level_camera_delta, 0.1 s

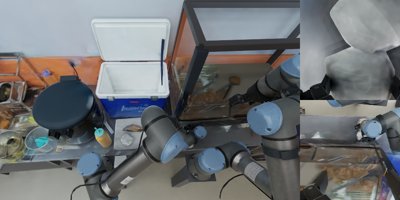R 414 606 366, -2 98 18, -99 0 -13, 87. L 316 1219 385, -3 99 10, 96 -1 29, 80. Camera 1234, 1 84 54, 100 -2 0

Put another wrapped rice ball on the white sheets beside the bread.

R500500500500500500499 L500502501500500500498
